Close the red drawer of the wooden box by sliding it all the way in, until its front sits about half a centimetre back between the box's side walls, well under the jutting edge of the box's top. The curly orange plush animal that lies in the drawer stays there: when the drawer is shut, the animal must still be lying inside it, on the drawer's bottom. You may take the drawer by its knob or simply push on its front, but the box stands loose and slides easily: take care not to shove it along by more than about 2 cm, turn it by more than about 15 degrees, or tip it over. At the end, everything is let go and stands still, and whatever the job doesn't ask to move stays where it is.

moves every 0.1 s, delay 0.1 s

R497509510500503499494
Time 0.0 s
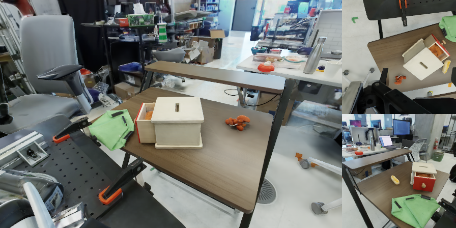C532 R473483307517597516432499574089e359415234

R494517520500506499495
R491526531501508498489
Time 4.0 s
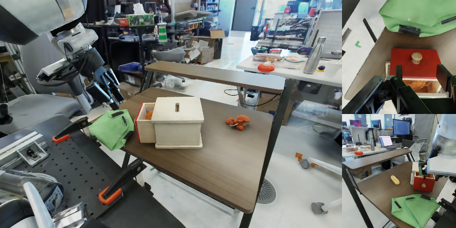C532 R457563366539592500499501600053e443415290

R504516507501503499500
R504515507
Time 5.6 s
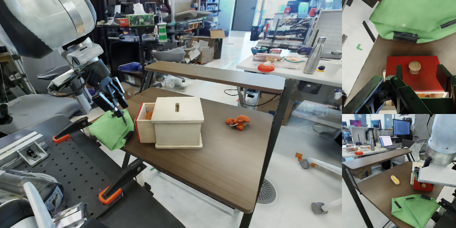C532 R458571368540592498505500600053e449422295

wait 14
R503507499500500498500
R506516499
R511526499500500497500
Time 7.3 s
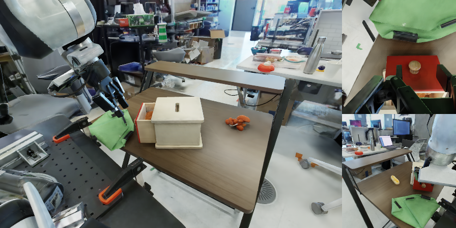C532 R459571368541591498504500600053e449422295

R513534500500501497500
R519534502500501497500
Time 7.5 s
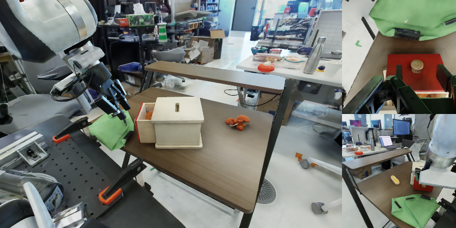C532 R461573367543590498504500600053e450423296

R523532503
R528524504500501498500
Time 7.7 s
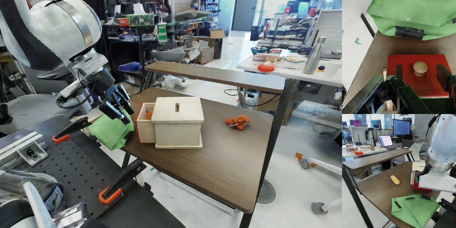C532 R464577366545589498504500600053e452426298

R531516504500501498500
R532510503499501497500
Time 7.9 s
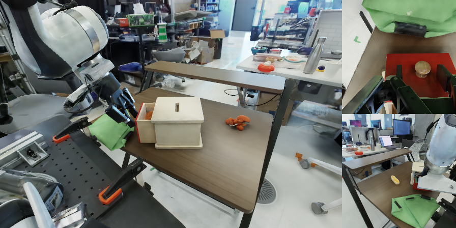C532 R468580366547588498505500600053e455429298

R532507503499500497500
R533506502499499497500
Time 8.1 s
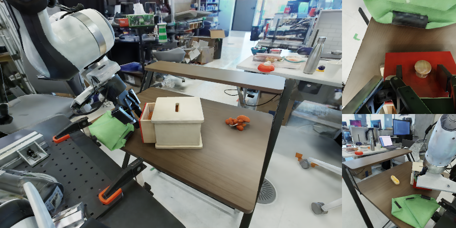C532 R473581367548588498506499600053e456430298

R534506501499499497500
R531506500
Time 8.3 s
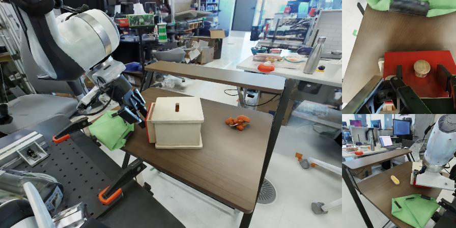C532 R479581367551586498506499600053e456431298

R528506500
R521507501
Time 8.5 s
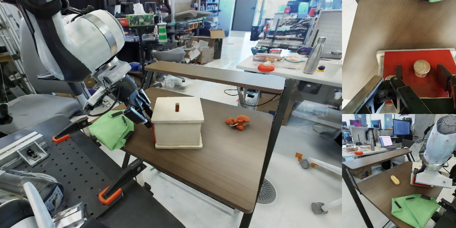C532 R482581366552585497506499600053e457431298

R517507501
R510507501499498502500
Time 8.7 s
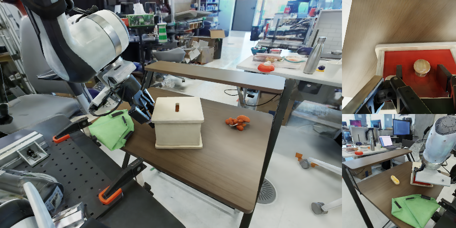C532 R485580366553585497507499600053e457432297

R506507502499498503500
R503507501500498503500
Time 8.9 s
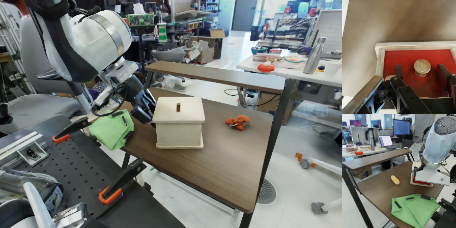C532 R487580366553585497506500600053e458432297

R503507501500499503500
R496506501500499503500e501503502
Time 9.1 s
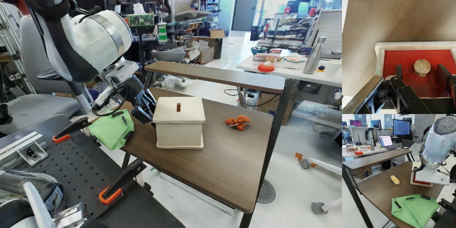C532 R487581366553585497506500600053e458432297

R490505502500499503500e499501503
R478497502
R467490503
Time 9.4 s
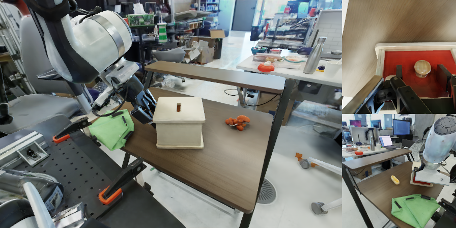C532 R486581367552585497506500600053e458432297

R459474502500499502517
R457459500499500501517
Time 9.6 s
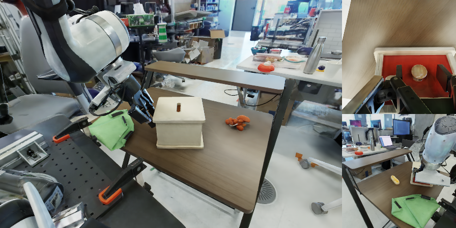C532 R483581368551586498504500600055e457432298

R466447496499501500533
R474441492499501499524
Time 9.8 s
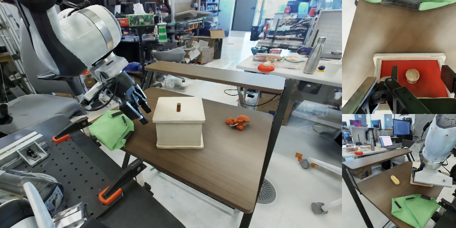C532 R475575370550587499505499600073e453427297

R484449489498501498516
R489460486498500499507
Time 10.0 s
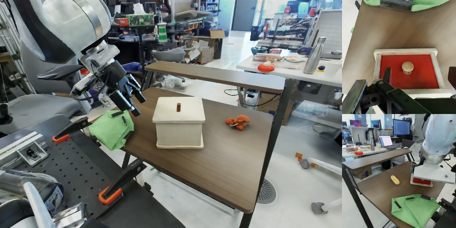C532 R473567371551586499505498600089e448422296

R493475486
R494487487
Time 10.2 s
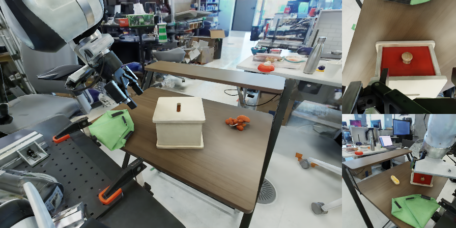C532 R472562370553585499505499600089e444418295

R494494489
R493497491498500503500
